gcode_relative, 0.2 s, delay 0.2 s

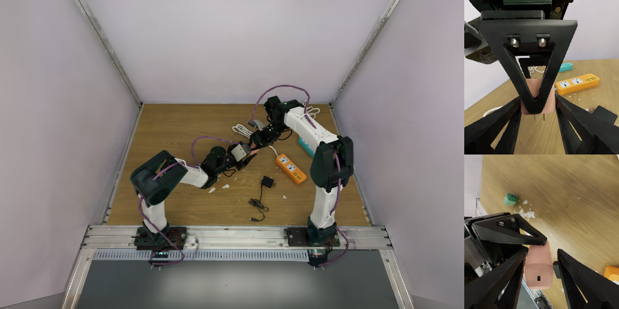R 340 -72 148, -14 56 -82, 54 -65 -53, 46. L 332 -61 139, 55 -83 -13, -83 -52 -21, 43. Camera -114 17 849, 51 0 -86, 1 -100 0

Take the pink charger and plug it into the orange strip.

T1 G91 G1 X-0.5 Y0.0 Z0.3 A-0.1 B0.1 C-0.3 S11.9
T2 G91 G1 X0.0 Y0.3 Z-0.4 A0.0 B0.0 C0.0 S30.2
